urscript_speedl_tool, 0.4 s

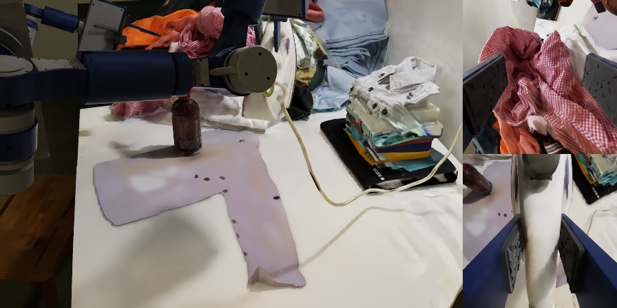R 70 449 1174, 10 91 40, 96 1 -28, 26. L -203 602 1535, 90 38 18, -30 88 -35, 63. Camera 842, 0 51 86, 100 0 0

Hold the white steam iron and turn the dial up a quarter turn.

speedl(in_tool([0.000, 0.000, 0.000, 0.00, 0.00, 0.00]), a=5) # right
rq_move(255) # right
speedl(in_tool([0.022, -0.042, 0.007, -0.03, 0.08, -0.08]), a=5) # left
rq_move(79) # left
